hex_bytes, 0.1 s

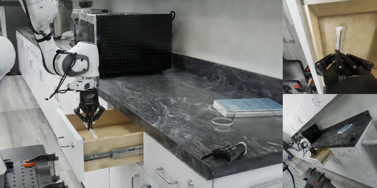R -211 490 1366, 0 100 -3, 95 1 32, 4. Camera 399, 0 25 97, 100 0 0

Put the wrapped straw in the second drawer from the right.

7FE80184580A805801FFF
